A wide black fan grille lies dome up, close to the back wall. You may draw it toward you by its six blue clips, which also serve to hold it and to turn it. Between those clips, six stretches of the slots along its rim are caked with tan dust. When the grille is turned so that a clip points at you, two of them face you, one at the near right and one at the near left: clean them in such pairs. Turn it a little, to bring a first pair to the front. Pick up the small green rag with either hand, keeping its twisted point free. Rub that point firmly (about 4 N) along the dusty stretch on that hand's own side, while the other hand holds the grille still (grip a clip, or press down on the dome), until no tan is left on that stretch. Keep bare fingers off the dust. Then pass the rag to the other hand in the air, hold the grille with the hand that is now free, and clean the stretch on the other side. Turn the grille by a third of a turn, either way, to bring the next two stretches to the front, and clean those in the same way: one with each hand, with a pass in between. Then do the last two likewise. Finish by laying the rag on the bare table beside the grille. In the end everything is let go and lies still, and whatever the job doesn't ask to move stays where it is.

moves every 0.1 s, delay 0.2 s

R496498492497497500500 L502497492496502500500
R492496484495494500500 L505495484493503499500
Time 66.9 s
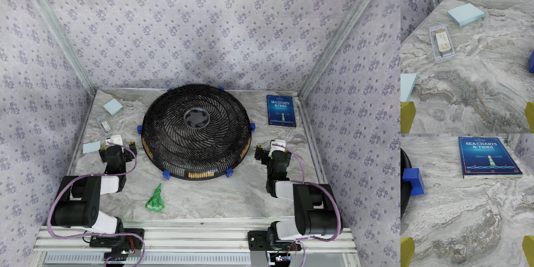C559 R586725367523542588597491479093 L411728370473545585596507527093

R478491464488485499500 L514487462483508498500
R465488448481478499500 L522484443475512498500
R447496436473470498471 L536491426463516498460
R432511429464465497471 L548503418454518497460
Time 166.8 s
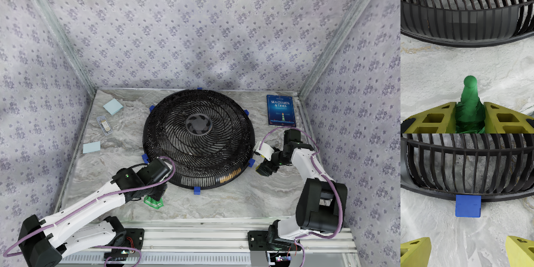C559 R569727349459588524548498588064 L464715317516595528588499453020

R500502501
R500502500
R500502500
hold
R501502500
R501502500
R501502500
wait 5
R497495496499504502500 L505498503497498497490
R493489491498507504500 L510497505494496495490
R481472478496517509500 L525492512485492488490
R470455465494526514500 L541486516476488480490
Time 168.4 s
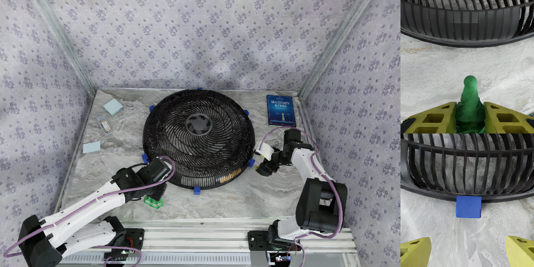C559 R569727349458588524548499587064 L463715317515595528589499454020

R455443454492533520500 L555480521469484473490
R447441450488538525500 L562478519465483469490
R443449453484542528500 L565477515461482467490
R443455457481545529500 L566476513459481466490
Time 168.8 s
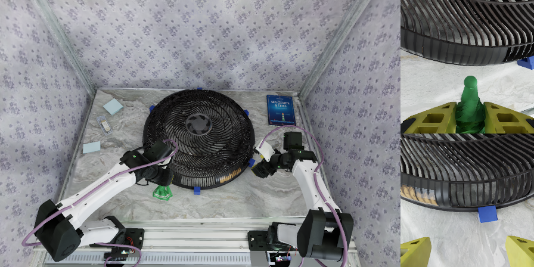C559 R560712342456583535566503575064 L472712326526596513593479471020

R445460467480548528508 L563476511459482466490
R449463477480552526508 L560475510460482467490
R450460491483555526500 L549477505468486473490
R448450503488559526500 L540479504475490478490
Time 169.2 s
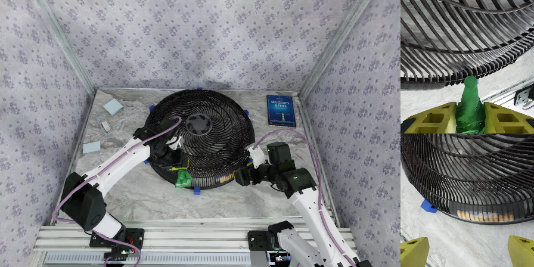C559 R537696326447576538582534547071 L491707334554583488584446506020

R449445516493561528500 L529481502484495483490
R451448525494561528500 L522485504490498487490
R464462529497553524500 L516489503494499490490
R478474529500543520500 L514491504496500492490
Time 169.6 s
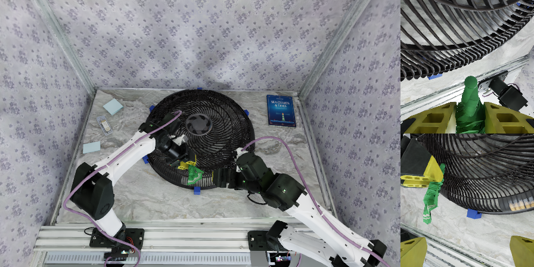C559 R520686320451575544586550512071 L497704335565573479576440524020

R486489523503530515500 L513493504497500492490
R484498519505520512500 L513493504497501492490
R476512517506513510500 L511494503498501493490
R470525515506509508500 L508495502499501495490
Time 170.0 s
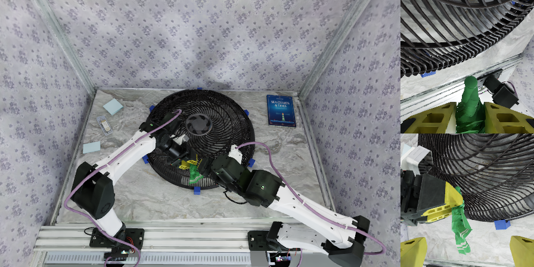C559 R511684325460573555578559478071 L499702335568570478573438527020

R471531513506507506483 L504496500
R471527513506507506483 L502497500
R478513513507506507491
R484503512508506507500
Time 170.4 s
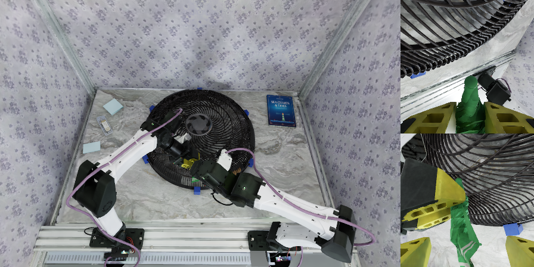C559 R502696326462574556577558475056 L501701335571567477571435527020

R492497510507506506500
R496496509507505505500
R499497508506505504500
R500498507505505503500
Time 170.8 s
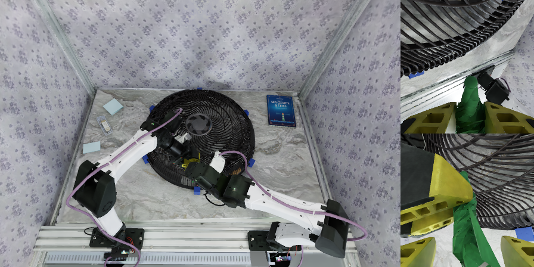C559 R498698328460571558575562476055 L501701335571567477571434527020

R501498506505505503500
R501498506505505503500
R501498505504504502500
R500496504503503502500
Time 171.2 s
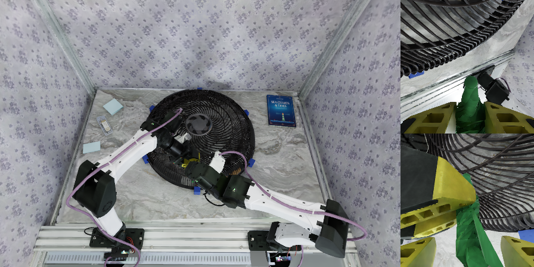C559 R498698328460570560574563476055 L501701335571567477571434527020

R499496503
R500498501
hold
hold
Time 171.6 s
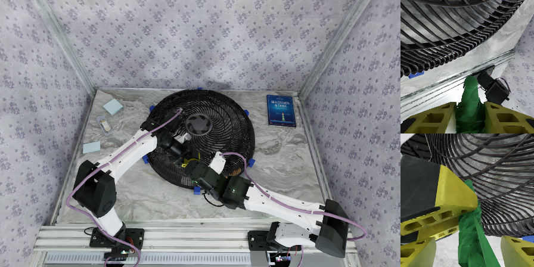C559 R498697330461567563572565475055 L501701335571567477571434527020

hold
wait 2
R500500499499499500460
R500500499499499500460
R500500499499499500465
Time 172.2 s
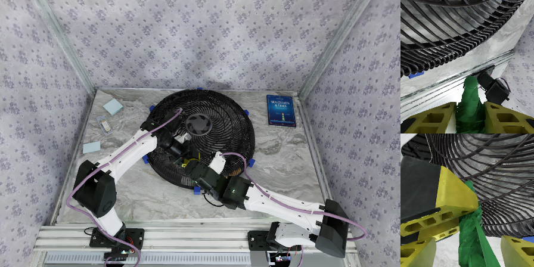C559 R498698330461567563572565475036 L501701335571567477571434527020

R499498499500499501482
R499498499500499501483
R499498499500499501483
R499498499500499501483
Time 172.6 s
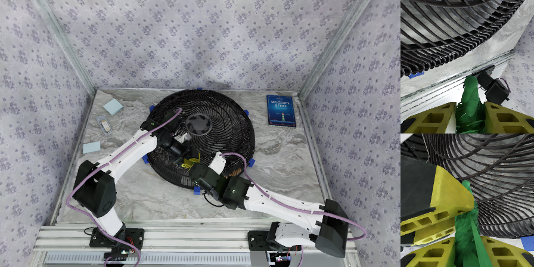C559 R499698330462568563572564475019 L501701336571567477570434527020

R499498499
R499498499
R499498499 L499501500500500501523
R499498499 L499501500500500501523
R499498499 L499501500500500501518
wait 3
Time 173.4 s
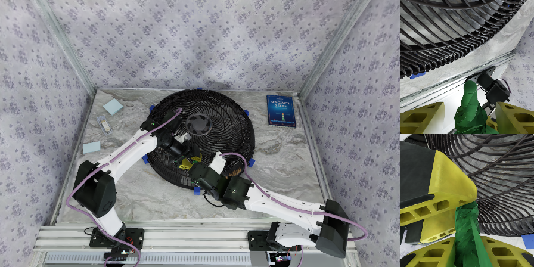C559 R498698329460567562572565475019 L500701336570567477571435527041

L496496500
L493493502
L483484505
L473477506
L466478502500503500500
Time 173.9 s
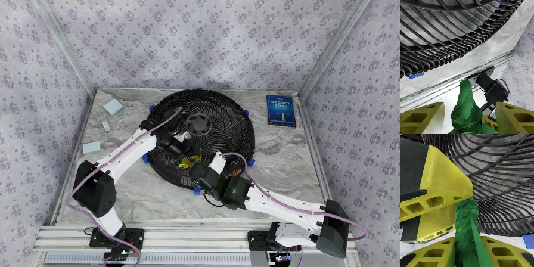C559 R498697329460567562572565475019 L499698337571567479570434527041

L465482495501505501500
R506500496500497497490 L461500480507513503522
R511500490499494494490 L456512471515519505522
R527500478498484487490 L444525468525525507511
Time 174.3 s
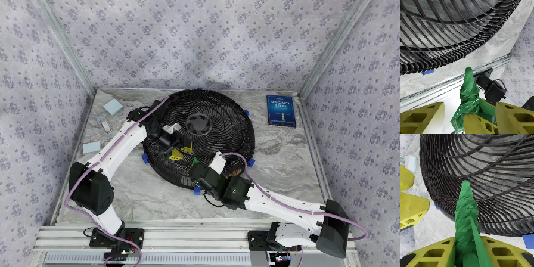C559 R498698329460567562572565476019 L489693342570569481571434523052

R543503467496475480490 L434533468532529509500
R562509463494467473490 L430538481536533510500
R573515464492463468490 L430541491539535511500
R581524472491459464490 L434544506541537512500
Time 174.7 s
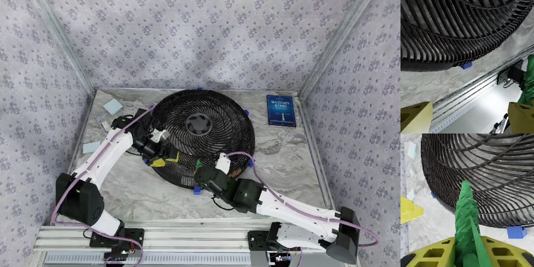C559 R505694323456569557579560488019 L473700335562577485577436496063

R582531474489456461490 L437545515543538512500
R581534483487453461490 L443543529544540512500
R578532488486450463490 L448542538545540512500
R568527498486450468490 L459538543542537511500
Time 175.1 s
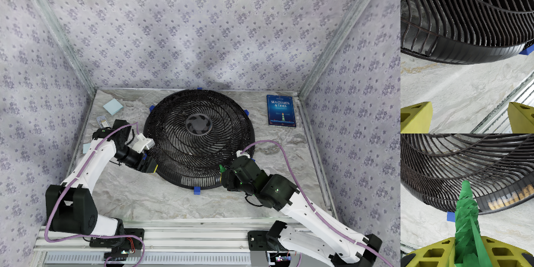C559 R534698321468586541595527516019 L448715336550587499575457449063

R558523507487450472490 L468538543537534510500
R538522507489457480490 L485535535528526508500
R525522506491465486490 L497531527520519506500
R511522500494476493490 L508529519513512503500
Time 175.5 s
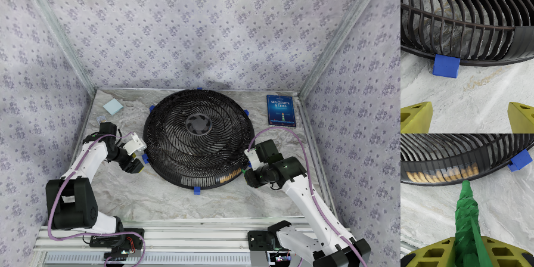C559 R554707325485596523589503545019 L437725347545588515560483421063

R506525497495486496490 L515530515508508502500
R504522496495493498490 L515526508504505501500
R503515497495497499490 L511520504503503500500
R502508499496500500490 L505512501
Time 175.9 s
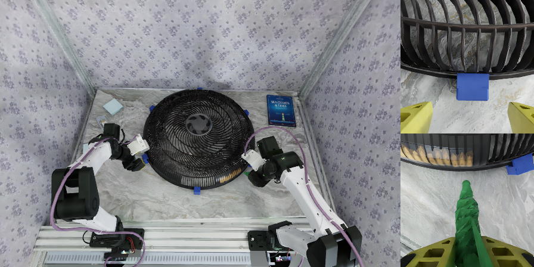C559 R558714326489598516575497566019 L439734354544588520549496413063

R502507498496501500490 L503510498
R503507496495501500490 L503509495
R503507495494501499490 L503510494
R503506494494501499490 L503510493
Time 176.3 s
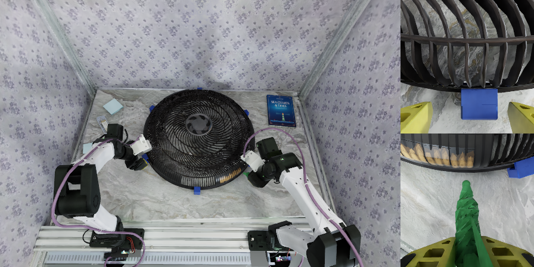C559 R558714328489598518574496567019 L439734356543587523548499413063

R502505494494501500490 L504510493
R502503494495501500490 L503508494
R501502495497501500490 L503504497
R499501495 L502501499
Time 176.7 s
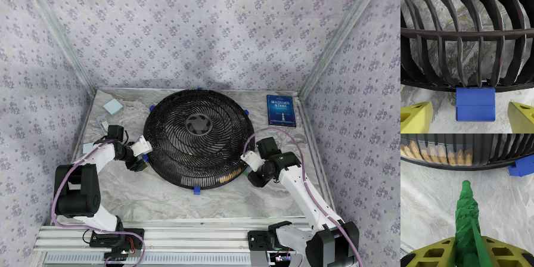C559 R558716328489598516575497567019 L440736355544587522548498413063

R499500496
R499500496
R499500498
R498499499
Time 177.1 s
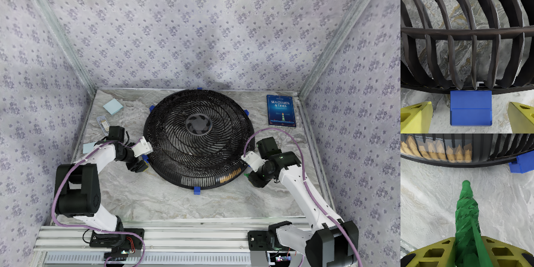C559 R559716327490598515575498566019 L440737355544587522548498413063

R498499500
hold
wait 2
L500499500500500500460
L500499500500500500460
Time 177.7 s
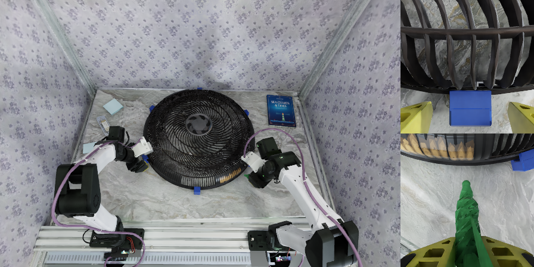C559 R559716326490599514575499566019 L440737355544587522548498413063

L500499500500500500460
L500499500500500500473
L500499500500500500474
L500499500500500500474
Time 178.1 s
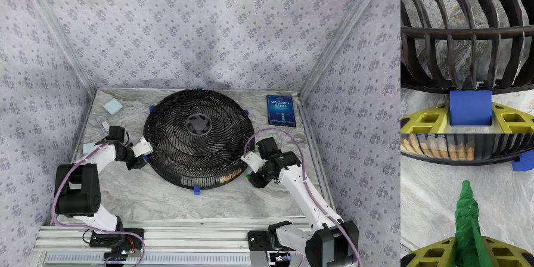C559 R559716326490599514575499566019 L440737355544587522548498413027

R498500505 L499503496498500501490
R495500508 L497507492496499502490
R491501516501499500490 L495510489494499503490
R487499524502498501490 L494514485492499504490
R485496526506498503490 L495514486492499504490
R486493526508498504490 L495513486493500504490
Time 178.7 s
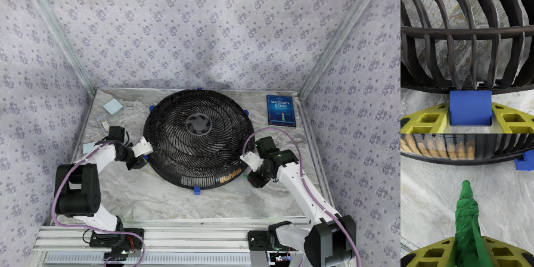C559 R558718328490599510575501566019 L440737355544587522548498413027

R485490526511498505490 L496513485492501504490
R484489528512498506490 L497513484492502503490
R482490522511499507490 L497513484492502503490
R479490518510499508490 L497513483492502503490
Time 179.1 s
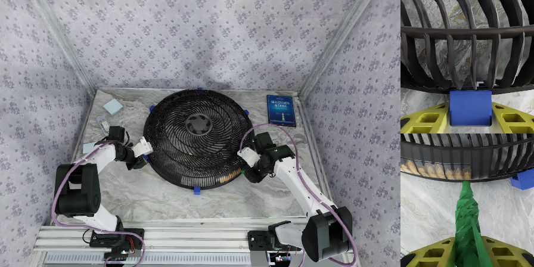C559 R556717332488599513575500567019 L440737355544587522548498413027

R472490512509502508490 L497513483492502503490
R465490506509503509490 L497513483492502503490
R458490502509505510490 L497513483492502503490
R454489500509507512490 L497513483492502503490
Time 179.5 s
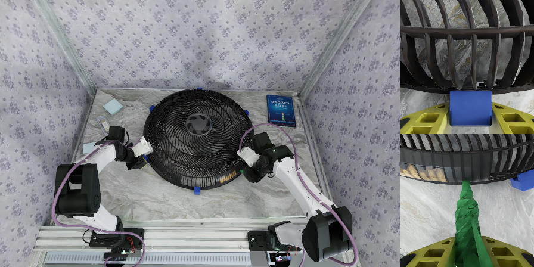C559 R554717331490599513577499564019 L440737355544587522548498413027

R453490501510509513490 L498513484492502503490
R452491502510510513490 L498512484492502503490
R453491504510512513490 L498512484492502503490
R455491507511514512490 L498512484492502502490
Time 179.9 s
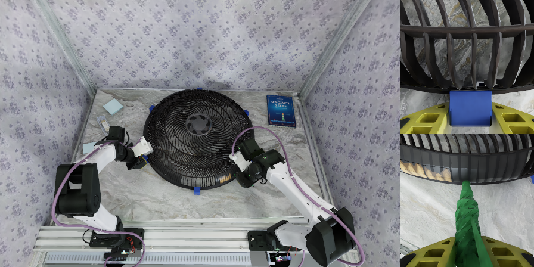C559 R545716325491599513581500558019 L440737355543587522548498413027

R455491508511514512490 L498511484492502502490
R456491510511515511490 L498512484492502502490
R457491512511516510490 L498511484493502502490
R457492513511516509490 L498512484492502503490
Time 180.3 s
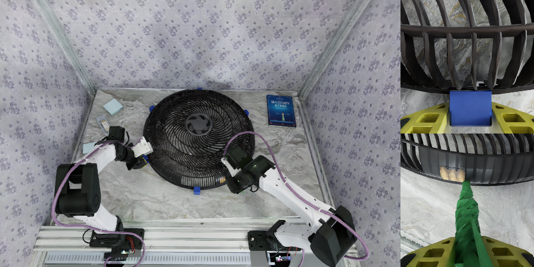C559 R536716320489598514586502551019 L440737355543587522548498413027

R460491515510516508490 L498512484492502503490
R462489517511516507490 L498512484492501503490
R468488519512513507490 L498511484492502502490
R473489521512510507490 L498511484493502502490
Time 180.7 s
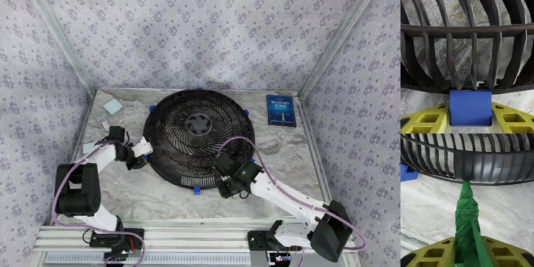C559 R528717316489598514592504540019 L440737355543587522548498413027

R485491517510508504490 L498511485493501502490
R493493512508505501490 L496511486493500503490
R508497500505503497490 L496511487493499503490
R518500491502501493490 L495511488493498503490
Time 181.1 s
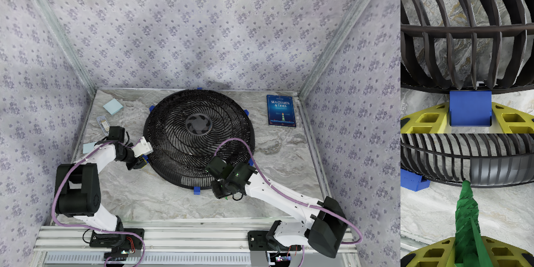C559 R523717316489598516595506532019 L440737355543587522548498413027

R529497493504497494490 L498502494496499501490
R539494497507493496490 L501492500500500500490
R549488504511488499490 L501491501500500499538
R555484511515483501490 L501489502501500499538
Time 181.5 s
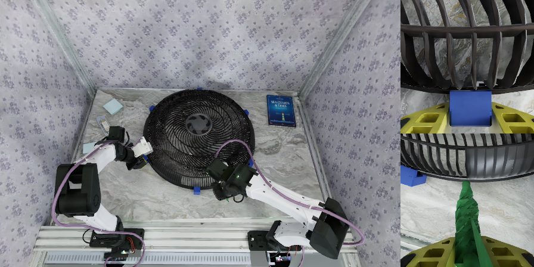C559 R526717314490598516595504532019 L440737355543587522548498413027

R549487512514482500490 L500488502501499499530
R540490508512480499490 L498485508505499499500
R522497504507483497490 L490476507506499499500
R512501501505486497490 L482466505507499499500
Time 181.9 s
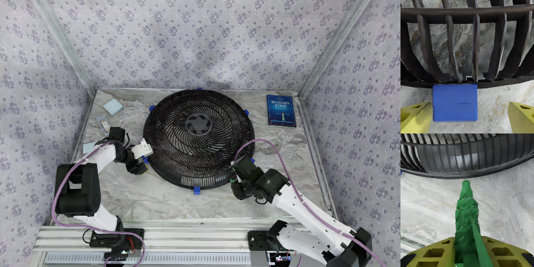C559 R543711317485595528591503540019 L440738351543589517548493413063

R504502499503489498490 L480462505508499499500
R503502499503493499490 L482459509510499499500
R503501500503495499490 L491465514511500499500
R503501500503497499490 L496471515510500499500
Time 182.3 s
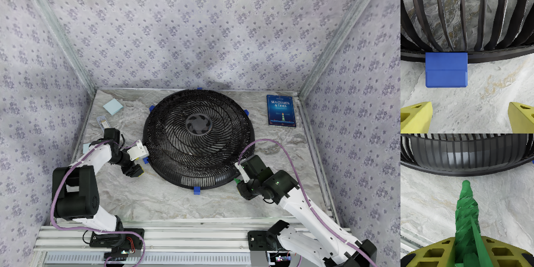C559 R545710317484595528587501549019 L435735347543589514549491413063

R503500502502498499490 L498475517510500498500
R502500503 L498475519511499498500
R501500503 L498475521511499498500
L497475521511498498500
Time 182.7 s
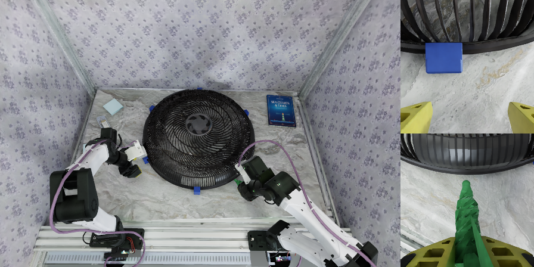C559 R546711316484594528586499552019 L435734346543590513547490412063

L498478519510499498500
L501485512507499498500
L502493506504500498500
L502498503
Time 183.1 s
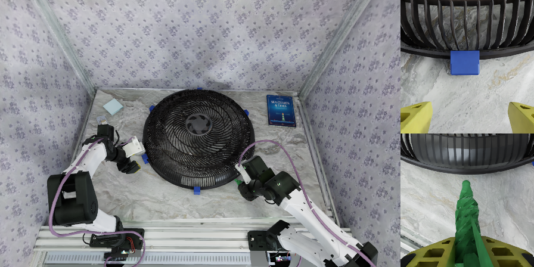C559 R546711316484595528585499552019 L433728351543588520548497412063

L501499503
L500500503
hold
hold
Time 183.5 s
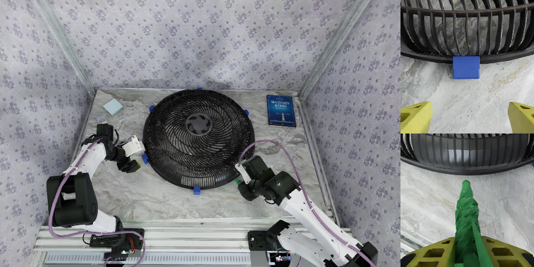C559 R546711317483594529585499552019 L434728351544587521548497412063

hold
hold
hold
hold
hold
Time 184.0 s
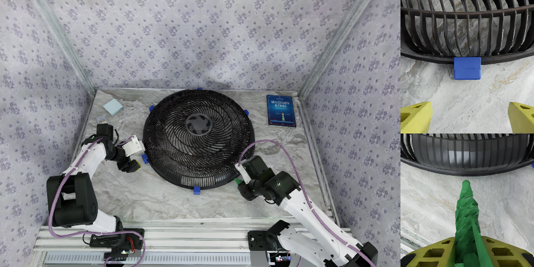C559 R546711317483594529585499552019 L434728351544587521548497412063

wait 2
R504502499500503504490 L498498496
R509505498499505507490 L495495494
R519510497497511518490 L489485487
R524513496496514527490 L485478481
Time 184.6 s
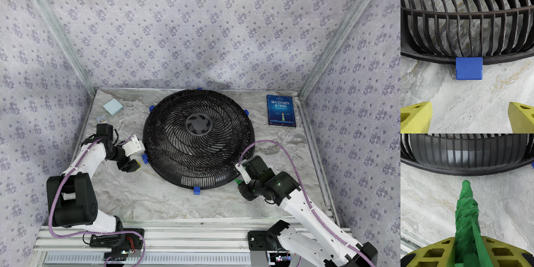C559 R548712317484594529587500549019 L433727352544587523549498413063

R526517498496516536490 L486475477
R520517499497513541490 L489475477497503499500
R513515506499511545490 L496483480496503499500
R508510512503509546490 L500491483495503498500
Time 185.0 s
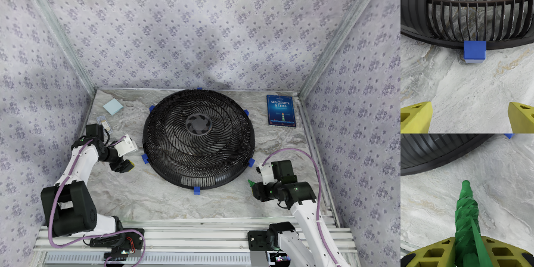C559 R564720316470590532595526517019 L427720349542587527550502414063

R501509515505505540490 L503496487495503498500
R498508515509503533490 L503497491496502498500
R493507513511499521490 L503497493496502499500
R492509510511498514490 L503497494497501499500
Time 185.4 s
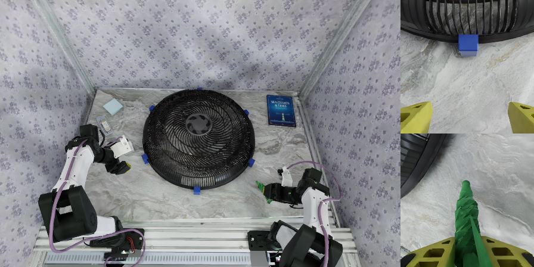C559 R571728318446578533582557499019 L426719346543587525549501413063

R492508508509498509490 L503497494497501499500
R494507506507499507490 L503498495497501499500
R495501506506500506490 L502499496
R495497504505500506490 L501500498
